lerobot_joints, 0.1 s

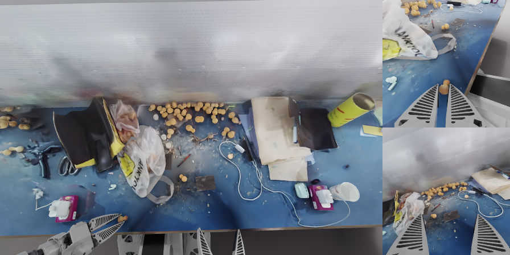R joints -156 3 10 -166 26 -28 -2, 102 -251 163, 92 1 -39, -10 -95 -28, 119. L joints 97 71 7 -135 -45 47 -23, 145 120 21, 32 -56 -77, -86 -50 0, 21. Base. Camera 174 -167 786, 43 -2 -90, -4 -100 0
{"right_j1.pos": -156.3, "right_j2.pos": 3.2, "right_j3.pos": 10.4, "right_j4.pos": -166.3, "right_j5.pos": 25.9, "right_j6.pos": -27.9, "right_j7.pos": -2.1, "right_grip.pos": 99, "left_j1.pos": 97.1, "left_j2.pos": 71.3, "left_j3.pos": 7.2, "left_j4.pos": -134.9, "left_j5.pos": -45.5, "left_j6.pos": 46.6, "left_j7.pos": -22.8, "left_grip.pos": 18, "forward.pos": 0.0, "left.pos": 0.0, "turn_left.pos": 0.0}

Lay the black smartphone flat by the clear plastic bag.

{"right_j1.pos": -156.3, "right_j2.pos": 3.2, "right_j3.pos": 10.4, "right_j4.pos": -166.3, "right_j5.pos": 25.9, "right_j6.pos": -27.9, "right_j7.pos": -2.1, "right_grip.pos": 99, "left_j1.pos": 97.2, "left_j2.pos": 71.0, "left_j3.pos": 6.5, "left_j4.pos": -135.2, "left_j5.pos": -45.3, "left_j6.pos": 47.2, "left_j7.pos": -22.9, "left_grip.pos": 17, "forward.pos": 0.0, "left.pos": 0.0, "turn_left.pos": 0.0}
